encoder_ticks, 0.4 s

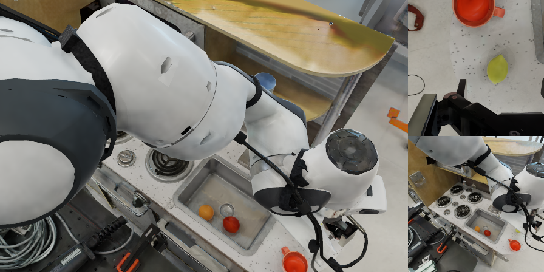R joints -13 60 -19 -88 33 152 -37, 618 -359 113, 12 -6 -99, 21 98 -3, 88. Camera 269 -331 849, 42 34 -84, 64 -77 0
1903,2733,1832,1046,2426,3773,1625,88

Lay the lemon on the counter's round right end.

done
